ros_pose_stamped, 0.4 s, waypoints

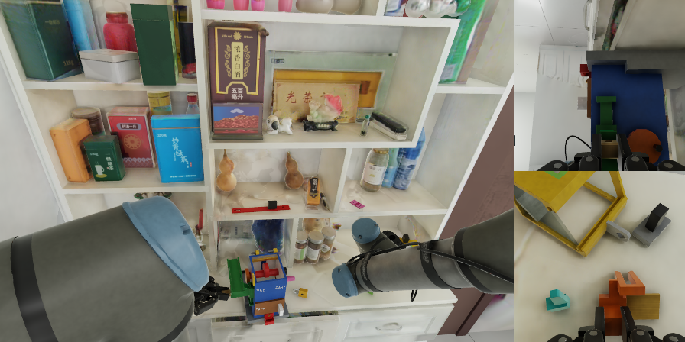R 522 -418 32, 16 -51 -84, -96 -29 0, 17. L 416 134 122, 10 -92 -37, 99 11 0, 16. Camera -95 108 817, 86 -9 -50, -8 -100 3
right_pose: {position: {x: 0.5225, y: -0.4176, z: 0.0316}, orientation: {x: 0.772, y: -0.572, z: 0.225, w: 0.165}}
right_gripper: {position: 0.0170}
left_pose: {position: {x: 0.4159, y: 0.1341, z: 0.1215}, orientation: {x: 0.553, y: 0.617, z: -0.375, w: 0.416}}
left_gripper: {position: 0.0164}

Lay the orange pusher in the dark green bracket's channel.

right_pose: {position: {x: 0.5226, y: -0.4174, z: 0.0317}, orientation: {x: 0.772, y: -0.572, z: 0.225, w: 0.165}}
right_gripper: {position: 0.0000}
left_pose: {position: {x: 0.4159, y: 0.1343, z: 0.1107}, orientation: {x: 0.553, y: 0.617, z: -0.375, w: 0.416}}
left_gripper: {position: 0.0000}
